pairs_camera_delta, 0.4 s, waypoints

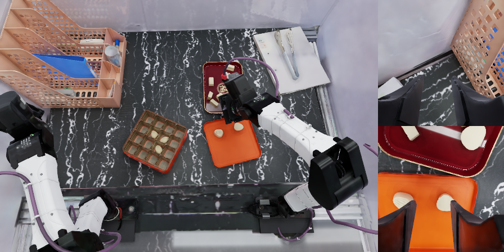R 163 -40 881, -11 -11 99, 95 -30 7, 46. L -495 -27 702, -78 -29 55, 45 -88 17, 40. Camera 894, -1 -34 -94

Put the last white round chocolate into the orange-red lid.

R: position x=+17 y=-62 z=+12 rotation rx=+0.6 ry=-13.3 rz=-30.8 grip=+1 | L: position x=+0 y=+0 z=+0 grip=+1
